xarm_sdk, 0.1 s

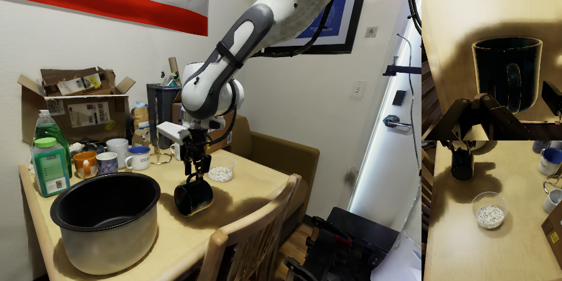R 556 70 122, 0 2 -100, 98 -19 -1, 60. Camera 137 500 454, 60 -73 -32, -76 -65 6
arm.set_servo_cartesian([555.9, 69.9, 122.4, -179.5, -1.0, 78.9])
arm.set_gripper_position(566)

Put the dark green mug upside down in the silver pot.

arm.set_servo_cartesian([549.1, 71.9, 121.9, -180.0, -17.6, 79.9])
arm.set_gripper_position(564)
